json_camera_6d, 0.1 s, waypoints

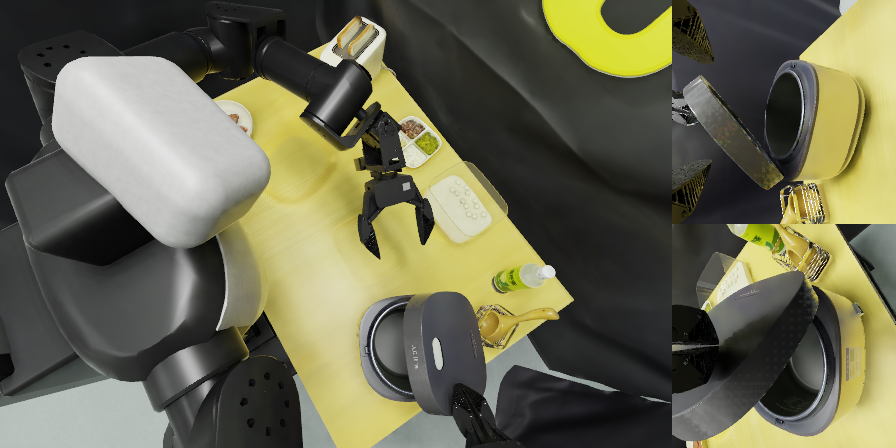R 227 304 591, -6 -37 93, -99 12 -2, 0. L 135 63 659, 23 93 27, 95 -28 16, 92. Camera 979, 0 -28 -96
{"right": {"position": [0.227, 0.304, 0.591], "rotation": [0.105, 0.920, 0.377, -0.992, 0.121, -0.020], "gripper": 0.000}, "left": {"position": [0.135, 0.063, 0.659], "rotation": [-0.230, -0.219, 0.948, 0.945, -0.283, 0.164], "gripper": 0.092}}

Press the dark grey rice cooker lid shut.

{"right": {"position": [0.201, 0.313, 0.608], "rotation": [0.065, 0.920, 0.386, -0.996, 0.081, -0.024], "gripper": 0.000}, "left": {"position": [0.135, 0.063, 0.659], "rotation": [-0.229, -0.219, 0.948, 0.945, -0.285, 0.163], "gripper": 0.092}}
